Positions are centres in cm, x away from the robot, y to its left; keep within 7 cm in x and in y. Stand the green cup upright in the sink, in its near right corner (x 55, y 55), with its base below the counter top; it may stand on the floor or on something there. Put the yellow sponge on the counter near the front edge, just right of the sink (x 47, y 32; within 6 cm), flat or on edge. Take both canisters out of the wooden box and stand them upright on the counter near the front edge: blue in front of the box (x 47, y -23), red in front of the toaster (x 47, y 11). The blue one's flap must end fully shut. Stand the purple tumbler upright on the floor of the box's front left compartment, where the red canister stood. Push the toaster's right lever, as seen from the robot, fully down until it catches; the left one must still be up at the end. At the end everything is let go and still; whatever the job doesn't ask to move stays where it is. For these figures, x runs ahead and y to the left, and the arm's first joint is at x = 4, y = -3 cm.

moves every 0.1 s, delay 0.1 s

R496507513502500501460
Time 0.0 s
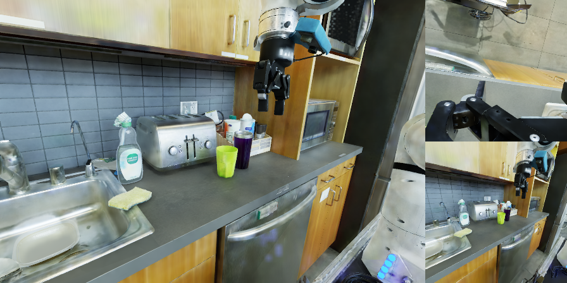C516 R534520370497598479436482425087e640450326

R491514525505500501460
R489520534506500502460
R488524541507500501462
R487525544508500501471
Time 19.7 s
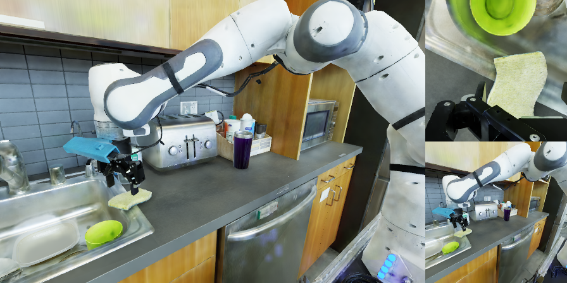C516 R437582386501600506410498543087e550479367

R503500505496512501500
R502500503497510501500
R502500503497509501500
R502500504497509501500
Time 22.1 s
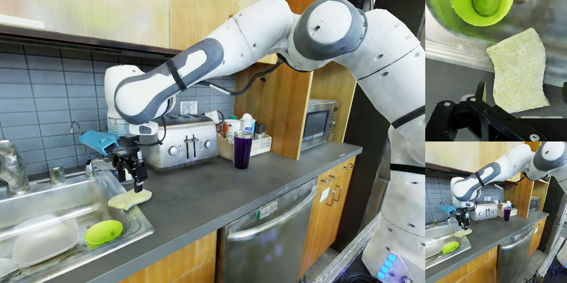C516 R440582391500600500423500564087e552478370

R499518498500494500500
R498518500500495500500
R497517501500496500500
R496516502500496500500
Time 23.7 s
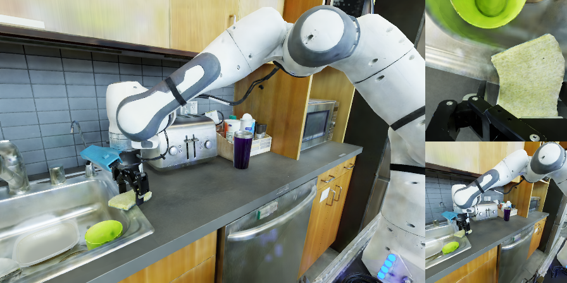C516 R440592390500600500420500560079e550481370

R498499501500500500460
R500500500500500500460
R501501500500500499460
R501501500500500499460
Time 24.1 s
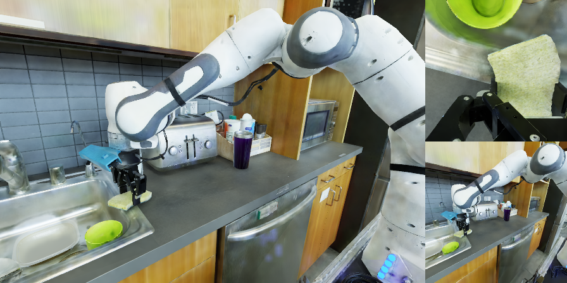C516 R439592390499600500419499559062e550481370

R502500500500500499460
R502500500
R502500500
R502500500
R502500500
R502501500
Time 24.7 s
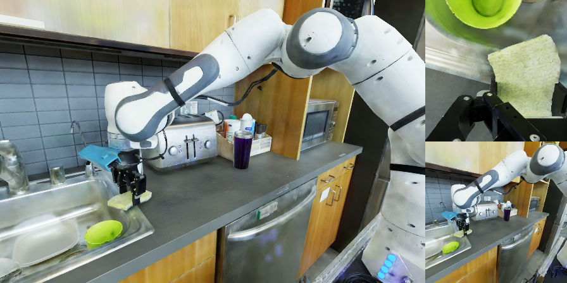C516 R439592390500600500419499559062e550482370

hold
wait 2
R506485498
R511469497500498500490
R525466494500492500490
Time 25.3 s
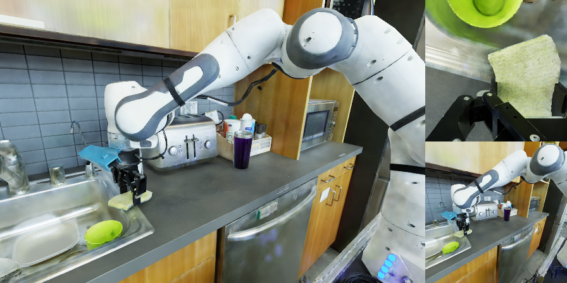C516 R440591390500600500419500559062e550481370

R538465491500486501490
R543472490499485501490
R551480488499482501490
R554487486499480502490
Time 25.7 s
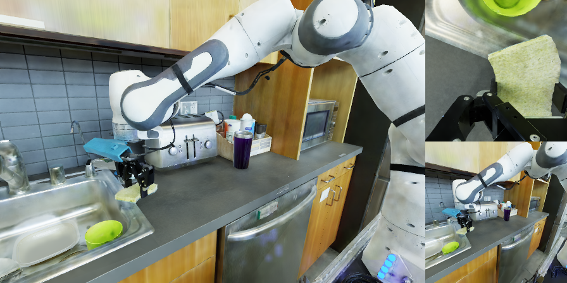C516 R446584389502600501413501549062e555474369

R547491487499483503490
R549493486499482503490
R551492486499480503490
R544492487499483503490
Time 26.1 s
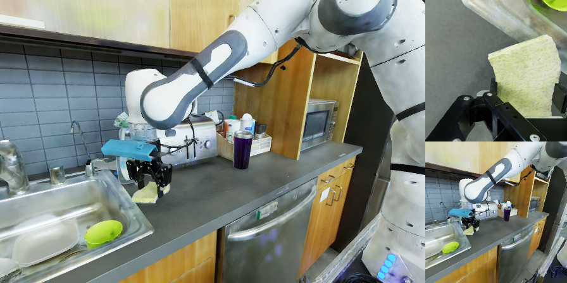C516 R458584387503600500405503532062e563466368

R547492487499482503490
R547493487500481504490
R542494488500484504490
R537500489500487504490
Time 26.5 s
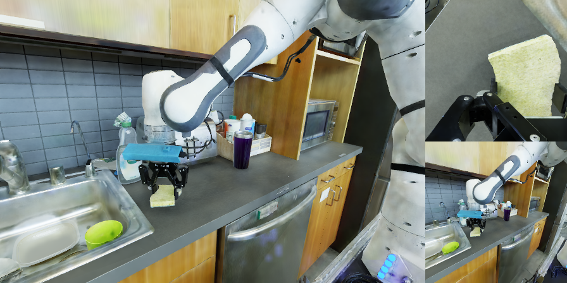C516 R469585384503600500401503513062e569460367

R531504491500491504490
R525507492499493504490
R519505494499495503490
R513504495500497503490
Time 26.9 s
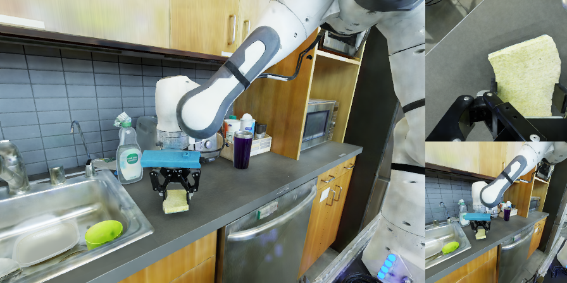C516 R477588382503600500400503504062e573457366

R509503496500498504490
R506502496500499504490
R506503496500499504490
R505504497500499503490
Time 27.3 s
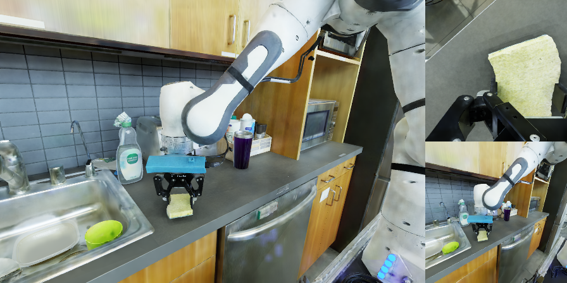C516 R479591382503600500400503502062e573457366

R504505498500499503490
R503505499500499503490
R502503499500500504490
R502502499500500503490
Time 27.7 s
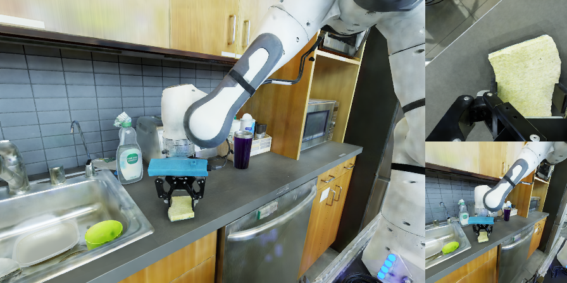C516 R480592381503600499400503501062e573457367

R502501499500500503490
hold
R502500499500500503525
R502500499500500503525
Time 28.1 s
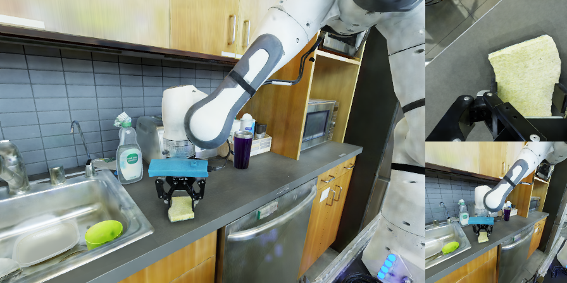C516 R480593381502600499400502501062e573457367

R502499499500500502525
R502498499500500502519
R501496499501499501510
R501495499
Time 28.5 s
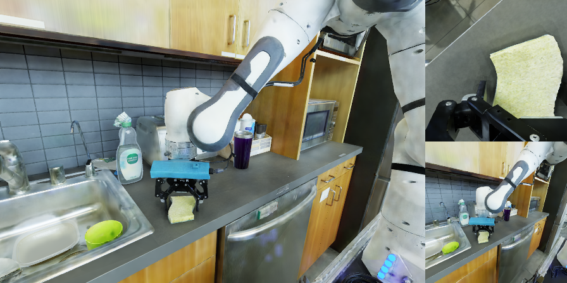C516 R480594381500600499400500502086e573457367

R501495499
R501496500
R501498500
hold
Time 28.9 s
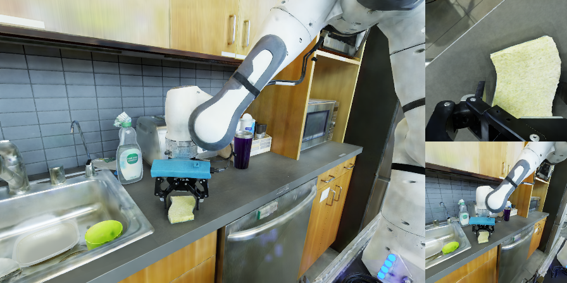C516 R480593381500600500400500501087e574457367

hold
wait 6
R501484501
R502468501
R503450513501497501500
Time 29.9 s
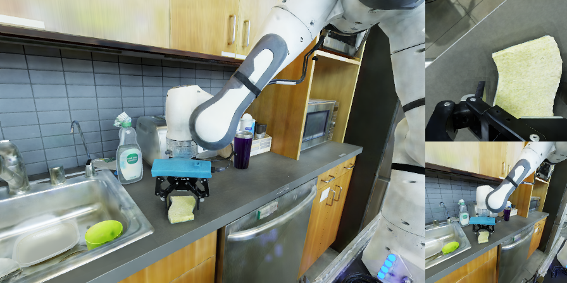C516 R481592381500600500400500500087e576456366

R504437524502494503500
R506445534503490504460
R508457539503488504460
R509471540503487504460
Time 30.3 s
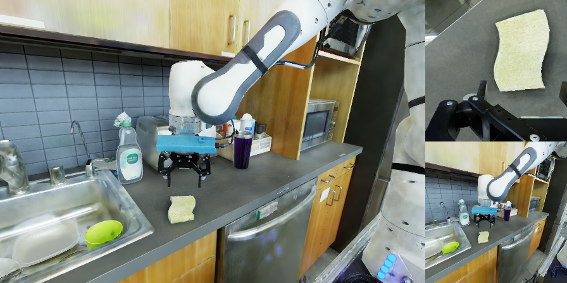C516 R481576389497600505400498495079e583451363

R508486527502490503460
R507489528502489503460
R505487532503487504460
R504483539504486505460
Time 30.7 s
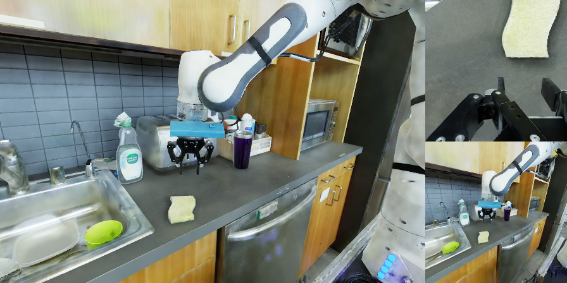C516 R484570399494600508401496485043e588449363

R503486532504489505461
R504485533504489505471
R504484534505487505479
R504482540506485505489
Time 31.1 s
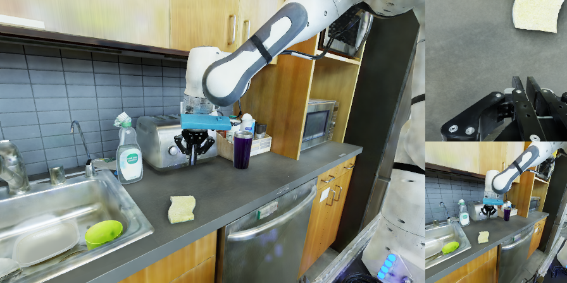C516 R485566410490599511404493474007e590448363

R504486532504488505500
R504486534505488505500
R503485535505487505500
R503482539505486506500
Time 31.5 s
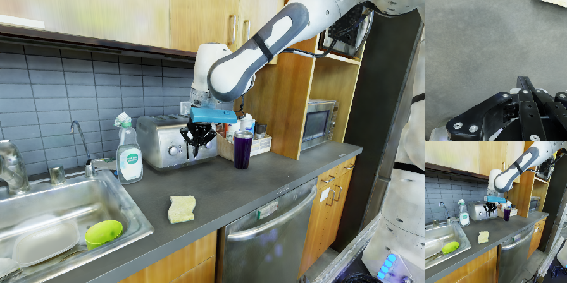C516 R486561421485598515408492463000e593448364

R503486531504489505500
R502484532503489505500
R501483534504488506500
R500480540504486506500
